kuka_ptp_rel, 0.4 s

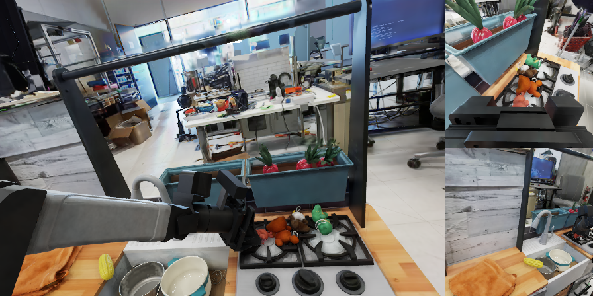R joints -18 172 130 4 32 23, 601 -275 160, 47 -71 -52, -83 -55 0, 38. Camera 203 -352 573, 90 23 -38, 16 -97 -20

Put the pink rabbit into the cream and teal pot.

PTP_REL {A1 -0.11, A2 -0.08, A3 -0.24, A4 0.02, A5 -0.35, A6 0.16}
GRIP(0.0)
